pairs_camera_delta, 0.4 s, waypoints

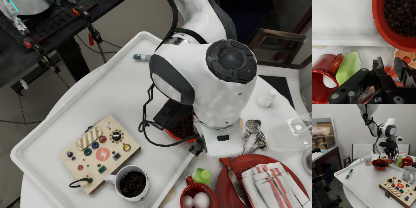R 133 109 577, 9 49 87, 62 -71 34, 22. Camera 659, -1 -46 -89

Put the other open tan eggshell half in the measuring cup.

position x=+16 y=+20 z=+35 rotation rx=+1.0 ry=+1.9 rz=-0.5 grip=-1
